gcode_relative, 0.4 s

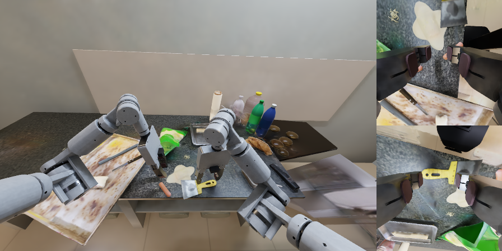R 469 -135 74, 7 1 -100, -19 98 0, 99. L 501 118 97, 0 -23 -97, -100 -1 0, 55. Base. Camera 61 1 760, 80 -2 -60, 0 -100 4

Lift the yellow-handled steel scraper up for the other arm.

T1 G91 G1 X-2.4 Y13.8 Z-1.6 A-0.1 B-0.1 C-33.1 S100.9
T2 G91 G1 X0.0 Y0.2 Z0.3 A0.0 B-0.2 C-0.1 S53.4
